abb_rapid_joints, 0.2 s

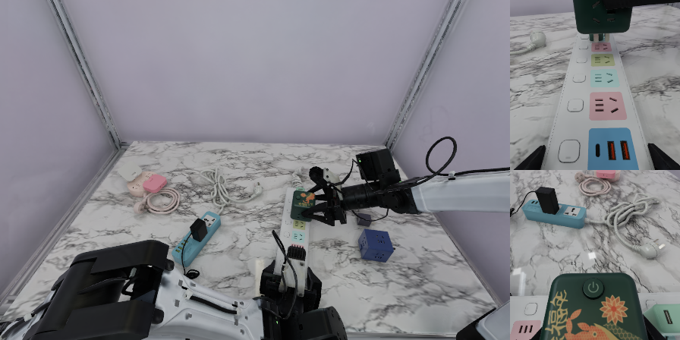R joints 22 94 47 4 -46 -34, 315 -141 114, 20 86 -47, 98 -22 1, 58. L joints -86 138 87 -2 -65 -50, 187 -94 28, 93 -19 -32, -20 -98 0, 78. Camera -90 1 575, 76 -1 -65, 0 -100 2
T_ROB_R: MoveAbsJ [22.5,93.8,47.4,3.7,-46.5,-33.8], vmax, fine, tool0;
T_ROB_R: g_MoveTo 57.8;
T_ROB_L: MoveAbsJ [-85.9,137.8,87.3,-2.4,-65.2,-50.2], vmax, fine, tool0;
T_ROB_L: g_MoveTo 78.1;

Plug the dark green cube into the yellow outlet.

T_ROB_R: MoveAbsJ [21.2,97.5,44.0,11.0,-49.7,-33.8], vmax, fine, tool0;
T_ROB_R: g_MoveTo 17.1;
T_ROB_L: MoveAbsJ [-85.9,139.2,86.3,-4.8,-61.3,-50.3], vmax, fine, tool0;
T_ROB_L: g_MoveTo 37.4;
